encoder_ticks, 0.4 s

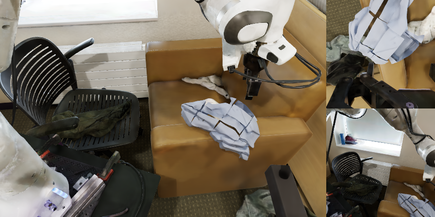R joints -26 35 -23 -97 20 135 22, 494 -498 129, 7 -6 -100, 98 17 6, 88. Camera -106 -394 642, 63 21 -75, 31 -95 -1
1755,2450,1792,944,2272,3582,2302,88

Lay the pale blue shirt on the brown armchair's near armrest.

1767,2437,1784,925,2257,3588,2321,88
